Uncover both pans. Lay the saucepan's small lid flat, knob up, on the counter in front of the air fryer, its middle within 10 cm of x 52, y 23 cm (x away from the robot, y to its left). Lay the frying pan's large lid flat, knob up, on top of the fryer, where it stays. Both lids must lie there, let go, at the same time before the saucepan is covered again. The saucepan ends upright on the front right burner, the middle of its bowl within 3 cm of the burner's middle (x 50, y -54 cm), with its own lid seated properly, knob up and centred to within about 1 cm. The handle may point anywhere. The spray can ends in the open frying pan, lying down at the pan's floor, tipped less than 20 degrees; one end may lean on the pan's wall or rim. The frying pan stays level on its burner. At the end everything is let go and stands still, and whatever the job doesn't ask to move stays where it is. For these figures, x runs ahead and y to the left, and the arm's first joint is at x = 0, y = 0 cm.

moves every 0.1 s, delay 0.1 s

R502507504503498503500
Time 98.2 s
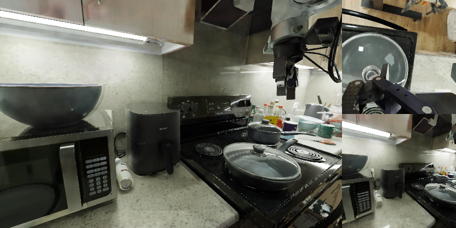C514 R586516353498597475420483442088e626452257

R504513508507496506500
R507525514512494512500
R508531516516492515500
R510536519518491517495
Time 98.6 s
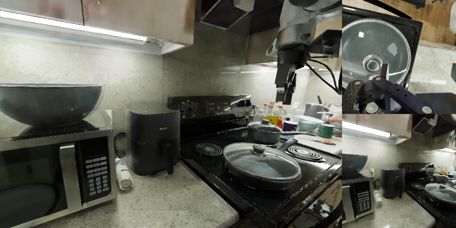C514 R588522358488598486427482434088e629453252

R509537519519490517495
R508535520519490518493
R508535520519490518500
R508535520519490518495
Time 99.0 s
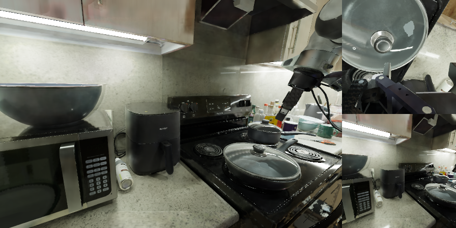C514 R592537366464593509442486420081e637455245

R508534521519490518500
R507533520518491517500
R507532521517491516500
R505525517513493513500
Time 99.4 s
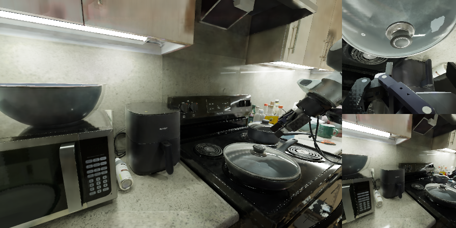C514 R595551374441577525456496410077e647457249

R504518513509495510500
R501506507505497504500
R500502503
hold
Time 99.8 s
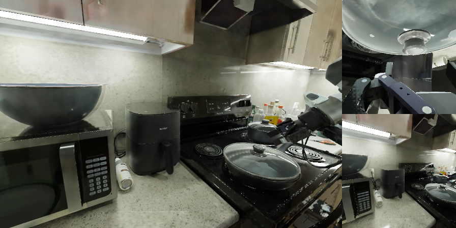C514 R597557378431566529462502407077e654459256

hold
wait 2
R495509503
R489517506
R484524508500500499495
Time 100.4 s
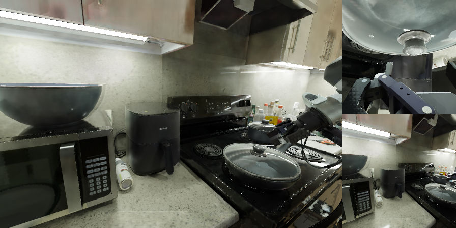C514 R596559379431567529462501407077e653458258

R485522509500500499495
R488517508
R491515507
R495508504501501501460
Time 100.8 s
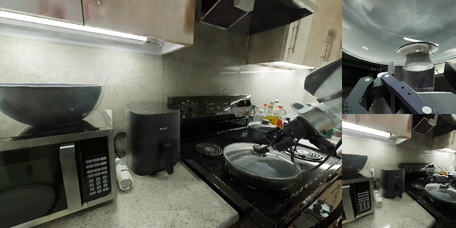C514 R590568381432568528463501407072e650457268

R498502502501500501460
R500498500500500500460
R500498500500500500460
R500499500500500500460
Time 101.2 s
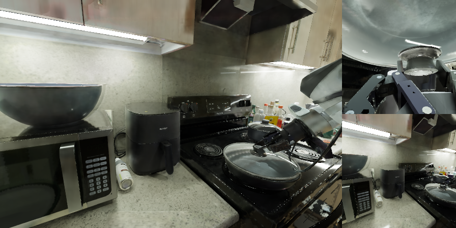C514 R589569382432567529462502408049e649457271

R500499500500500501460
R500499500500500501460
R500499500500500500460
hold
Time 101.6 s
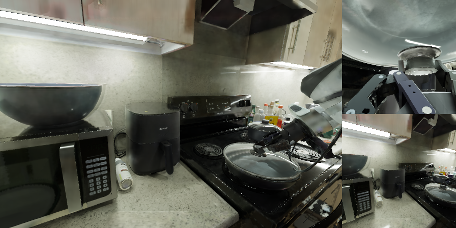C514 R589569382432567529462502407047e649457270

R499485500
R499471501
R494451501
R491442501500501501490
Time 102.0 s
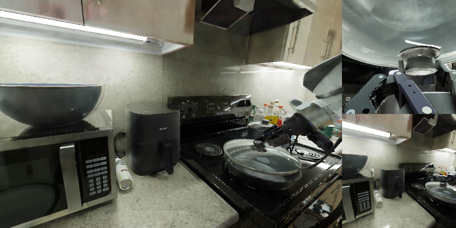C514 R589561382432568529462502408047e649457265

R476443502500503501490
R465449503500505501490
R452462505500506500490
R448468507501508500490
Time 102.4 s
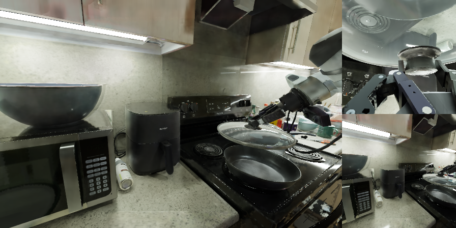C514 R577540383432566533458501409047e649457256

R445473508501508500490
R443474509501508500490
R443473511500508501490
R444473511501508501490
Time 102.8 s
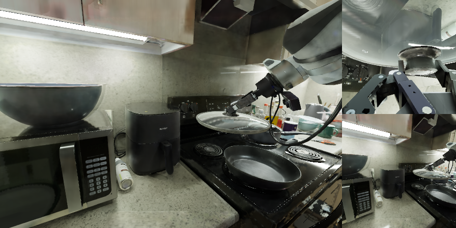C514 R555529385436566540448502415047e640454259

R444476513501508501490
R443478515501509501490
R443482520501508501490
R444484522501508500490
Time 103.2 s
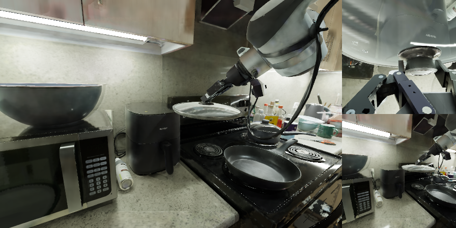C514 R531520390440564547439501421047e625452265

R444487525501508501490
R444488527501509501490
R445492529501508501490
R446494530501508500490
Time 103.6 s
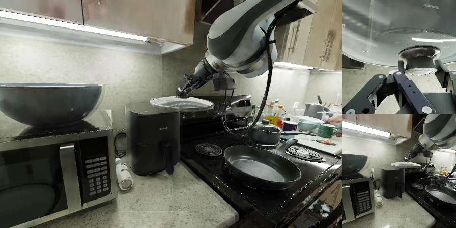C514 R507516399445564554430501428047e609454275

R457495526501507501490
R466495521501505501490
R485496511
R496496505
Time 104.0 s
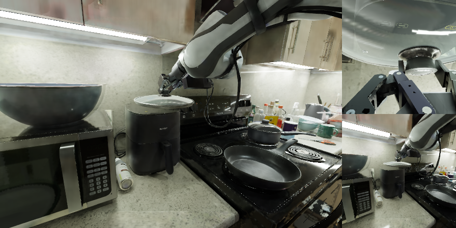C514 R491515408449563559425500434047e597459285

R502497500
R500497499
R499497500
hold
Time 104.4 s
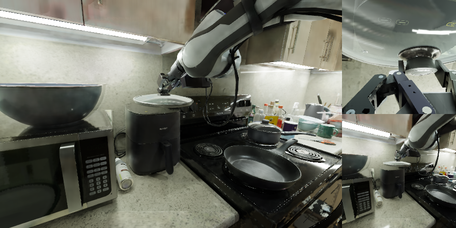C514 R491515408449563559425501434047e596459286

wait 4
R492504509
R484509518
R475514528
R473514531
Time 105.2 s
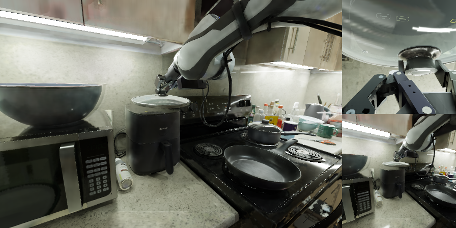C514 R488516411449562559424501435047e593461288

R475512528
R477512526
R484512517
R490511512
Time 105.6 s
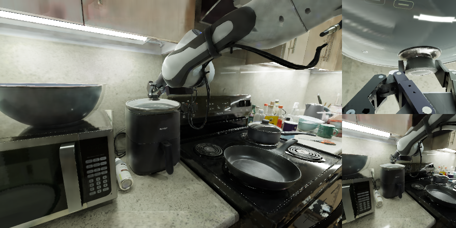C514 R477523424449562560424501435047e583471298

R498505504499500500525
R500501501499500500525
R500502499499500500525
R501505499499500500519
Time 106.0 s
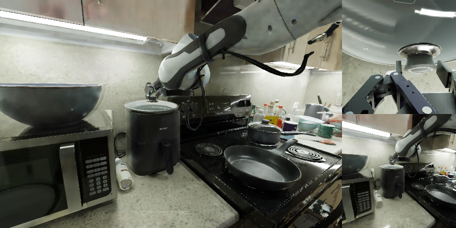C514 R475524426449562560424500435058e581474301

R501507498499500500510
R500505499
R500503499
R501502500
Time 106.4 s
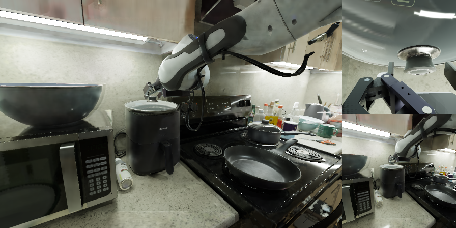C514 R475525426449562560424500435073e581474301

hold
hold
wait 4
R507491491
R514483482
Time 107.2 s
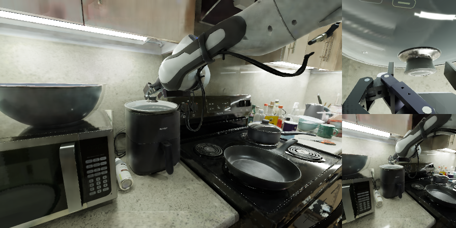C514 R476525425449562559424500435073e582473300

R521479461496500499500
R522484447493500499500
R518494438491500500500
R515501437490501501500
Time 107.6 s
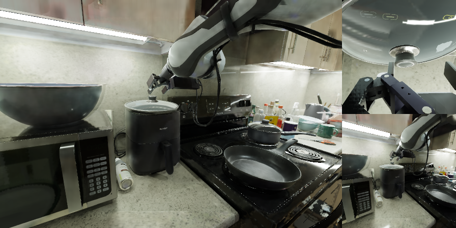C514 R483517409448566555424495435073e591463289

R512509438489501500500
R511508438488501500500
R507518441486501501495
R502528444485501501495
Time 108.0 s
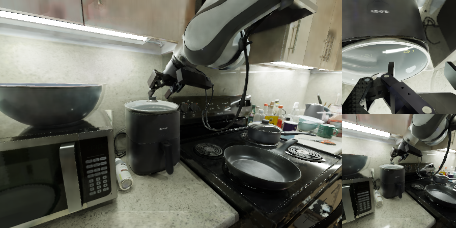C514 R487519386448573545424486437073e602456278

R493543457485501501494
R488550468485502501500
R483556484487501501500
R478558493488500501500
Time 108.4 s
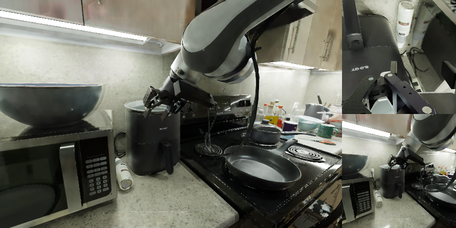C514 R484539365448581527423470444066e601455276

R476557501490501501500
R475556505490500501500
R476555509492500501500
R476556511494500502500
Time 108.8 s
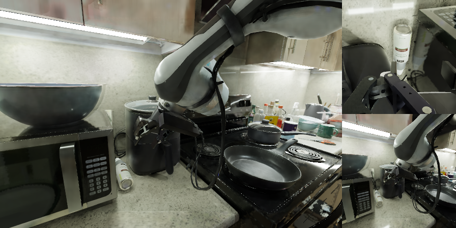C514 R476564365448584515423461450066e587463285

R476555515496500501500
R475553517
R479541518
R483532515
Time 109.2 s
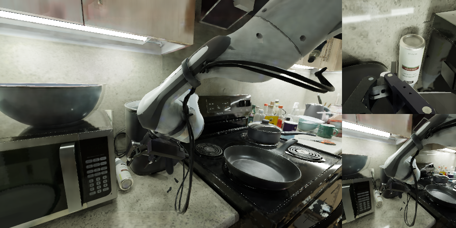C514 R467587371448585511423459452066e575476296

R491513507
R496502502
R500497499
hold
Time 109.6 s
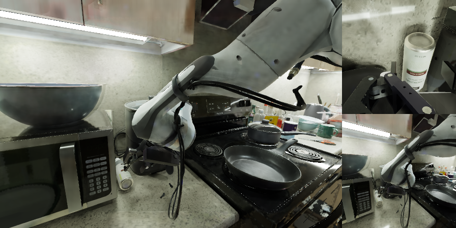C514 R464592373447584511423458452066e571482300

hold
hold
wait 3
R496503501498500501492
R492506502496500501492
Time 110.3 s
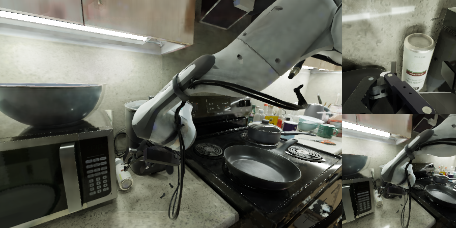C514 R464593373447584511423458452065e571482301

R488512503496499501494
R487515503497499500500
R487516502
R488515502
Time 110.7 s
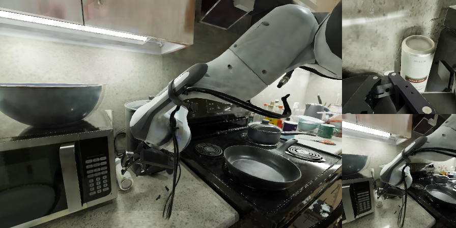C514 R459598374446584506424455453058e569487303

R490513503
R492512505
R500500500
R500500500
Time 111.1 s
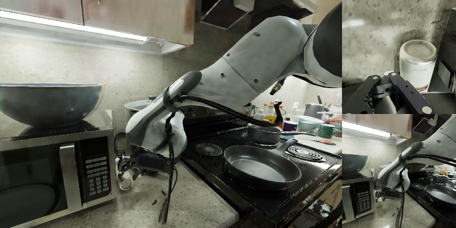C514 R457601373446584506424454454058e567490304

R506491501
R505492500
R504498498
R501502500
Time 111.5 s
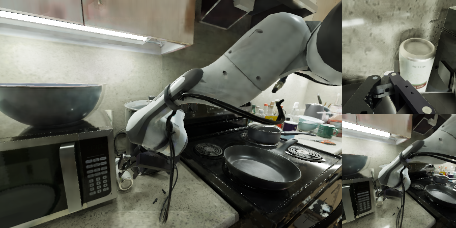C514 R457599373446584506424454453058e567489304

hold
hold
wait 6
R502500498501501501506
R503499497502501502506
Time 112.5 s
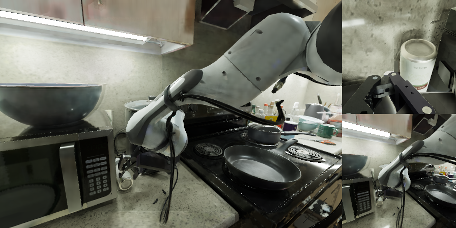C514 R458600373446584506424455453059e567489304

R505499494505502504500
R506498494506502505500
R507499495507503505500
R505499495507503505500
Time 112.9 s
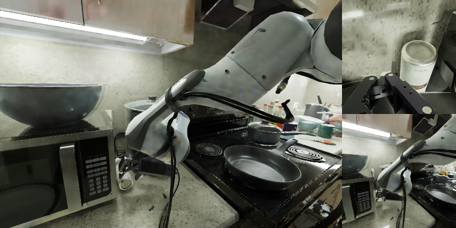C514 R459600372442581514425455453064e569488304

R503498497505502504500
R502500497503501503500
R500501500
R498503501
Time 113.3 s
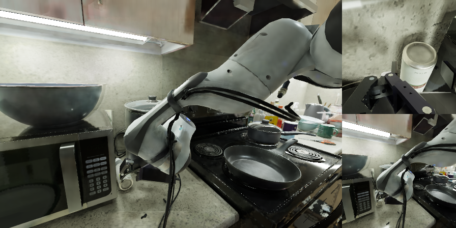C514 R460600371439577521425454452064e571488307

R496505500
R495504501
R496504502
R496504501
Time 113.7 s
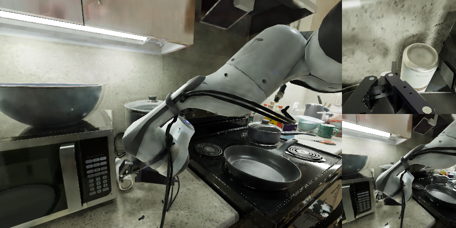C514 R459601371439576521426454452064e570490308

R496505501
R496505501
R497503501
R497502501
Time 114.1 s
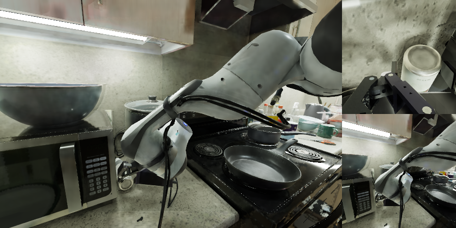C514 R457603372439576521426454452064e569492309

R498501500
R499501500
hold
hold
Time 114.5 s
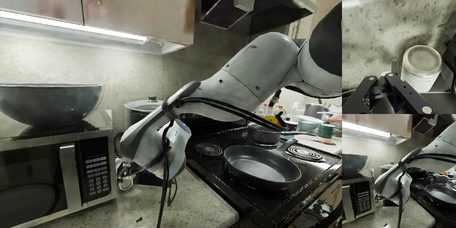C514 R457604372439576521426454452064e568493309

R500500500500500500460
R500500500500500500460
R500500500500500500460
R500500500500500500460
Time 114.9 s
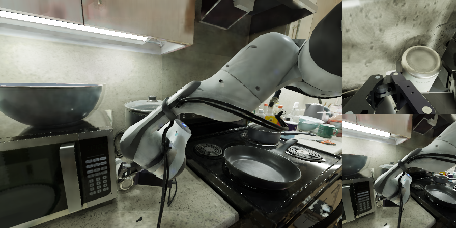C514 R457604372439576521426454452053e568493309

R500500500500500500460
R500500500500500500460
R505494496
R510488492
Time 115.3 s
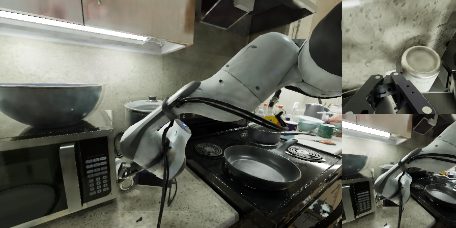C514 R457604372439576521426454452053e569492309

R518483481
R522483473
R525486466
R526486465
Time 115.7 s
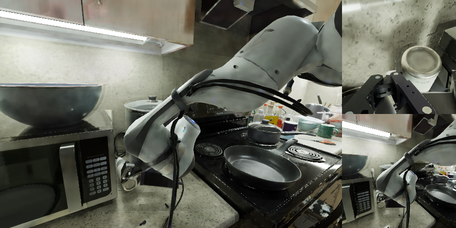C514 R462599365439576521426454452053e574486308

R529484465502498498490
R532484465503497497490
R535483465503496495490
R537483466504495494490
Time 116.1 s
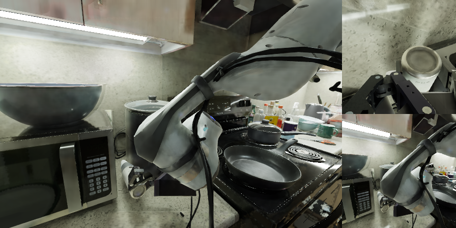C514 R473594351440577521426457449053e584477307

R538484470505494493490
R536485470505494493490
R531489478504495494490
R524490482503496495490
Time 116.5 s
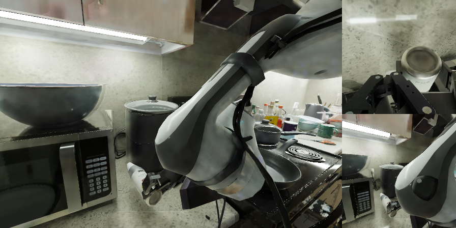C514 R489587338446582522427468440053e592464293

R512495492501498497490
R505499497
hold
hold
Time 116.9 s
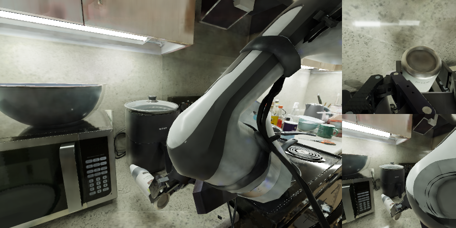C514 R494585334449583522427472437053e594459284

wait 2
R508489505502495499490
R517479509504491498490
R530463514505485496490
R537456514507481494490
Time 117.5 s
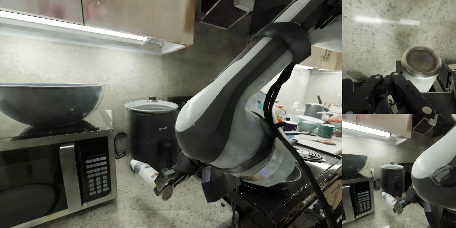C514 R498579337449583521433477429053e599457278

R543455515506481494490
R547460517506483494490
R553473519505486495490
R557480519504490495490
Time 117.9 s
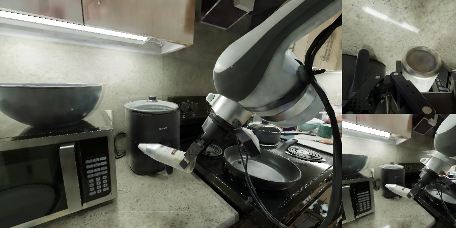C514 R513563344450585517451488414053e608453256

R561494515503495497490
R562501515
R563508514501501499490
R562508514
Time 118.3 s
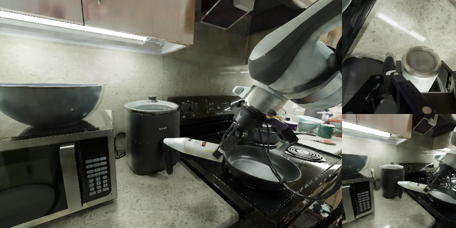C514 R541559353453587517458495410053e614453245

R561508514501501499490
R561509513501502499490
R562509514
R561508513500502499490
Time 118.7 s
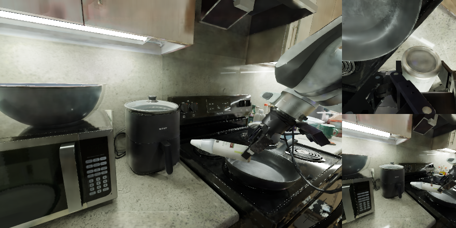C514 R563563359455587520455497411053e616453244

R561508514501502500490
R560510514501502499490
R558510513
R556508514500501499490
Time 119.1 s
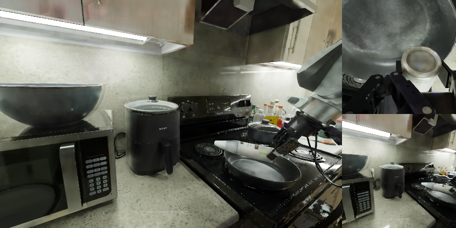C514 R592567366457587523452499412053e618452248

R541505511
R529505507500501500490
R511502502
R504500501
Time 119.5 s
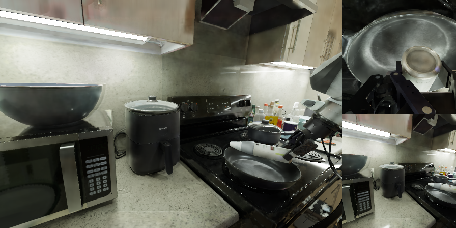C514 R607569370457587524450500413053e620452254

R498500499
hold
hold
hold
R499514500
